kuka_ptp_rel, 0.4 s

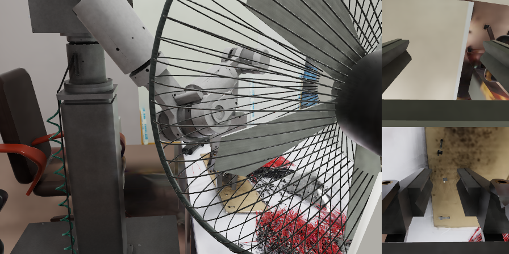R joints 128 -91 -115 -79 22 108 -44, 324 -145 38, 0 0 -100, 100 2 0, 28. L joints 49 56 -74 -113 -66 131 24, 367 485 273, -7 3 -100, -100 -7 7, 74. Camera 143 -985 476, 9 95 -30, 100 -10 0

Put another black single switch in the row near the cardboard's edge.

R: PTP_REL {A1 0.14, A2 0.14, A3 -0.77, A4 0.67, A5 0.73, A6 -0.93, A7 -2.43}
R: GRIP(29.0)
